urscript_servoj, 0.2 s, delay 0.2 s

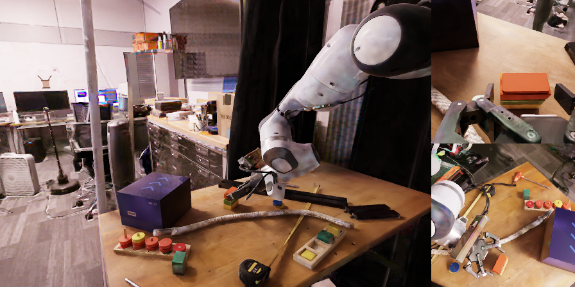R joints -16 31 2 -112 118 154 40, 703 -139 53, 79 21 -58, 26 -97 0, 79. Camera 136 475 469, 71 -66 -25, -69 -73 -2
servoj([-0.2825, 0.5436, 0.0397, -1.9470, 2.0647, 2.6868, 0.6897])
rq_move(7)

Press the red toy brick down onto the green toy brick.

servoj([-0.2780, 0.6115, 0.0406, -1.8874, 2.0820, 2.6738, 0.6694])
rq_move(15)
